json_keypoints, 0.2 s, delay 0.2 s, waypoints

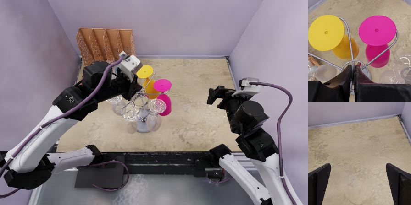R 230 -277 335, 99 -6 -12, -7 -99 -11, 89. L 234 67 369, 62 -68 -40, -74 -67 0, 4. Camera -112 11 856, 48 -1 -87, -1 -100 0
{"right": {"points": [111.2, -270.3, 349.4, 233.9, -223.0, 341.4, 226.4, -330.9, 329.3]}, "left": {"points": [159.4, 148.3, 416.7, 224.7, 58.7, 369.1, 242.6, 75.0, 369.1]}}

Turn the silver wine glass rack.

{"right": {"points": [111.2, -270.3, 349.5, 233.9, -223.1, 341.6, 226.4, -330.9, 329.5]}, "left": {"points": [175.5, 153.2, 416.6, 227.7, 55.7, 369.1, 244.4, 66.7, 369.1]}}
